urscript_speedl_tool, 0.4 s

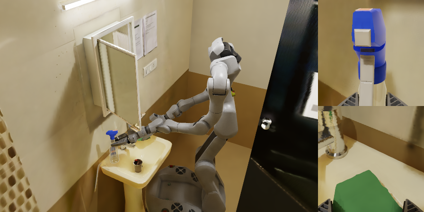R -126 1435 1687, -76 65 -9, -13 -1 99, 83. L -310 1271 1417, -93 31 -18, -19 1 98, 31. Camera 1474, 0 56 83, 100 0 0

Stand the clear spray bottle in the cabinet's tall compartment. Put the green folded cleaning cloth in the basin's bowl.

speedl(in_tool([-0.053, -0.117, 0.002, 0.07, -0.21, -0.05]), a=5) # right
rq_move(164) # right
speedl(in_tool([0.083, 0.016, -0.115, -0.24, 0.00, 0.06]), a=5) # left
rq_move(255) # left
